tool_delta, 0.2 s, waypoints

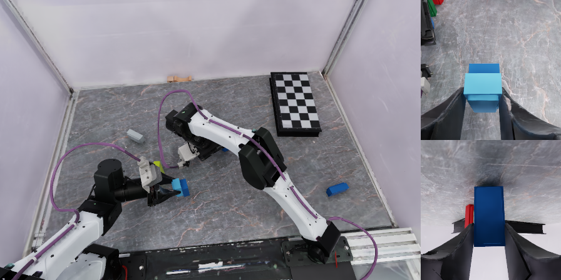R 30 790 483, 39 90 22, -49 0 87, 31. L -115 719 289, 93 23 29, 29 0 -96, 31. Camera 843, -2 85 53, 100 2 0

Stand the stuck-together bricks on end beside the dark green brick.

R502502500497501502489 L500500500500500500490
